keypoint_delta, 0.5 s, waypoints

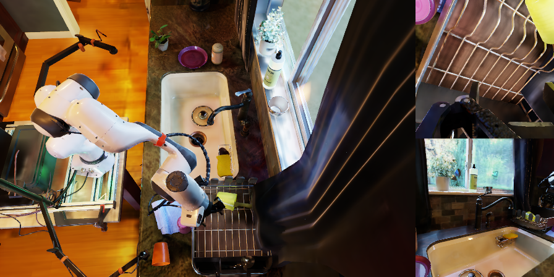R 38 1085 198, 35 93 -14, 82 -23 52, 77. Camera 1284, 1 89 46, 100 -2 0

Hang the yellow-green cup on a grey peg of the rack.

R448565556621477546518439601
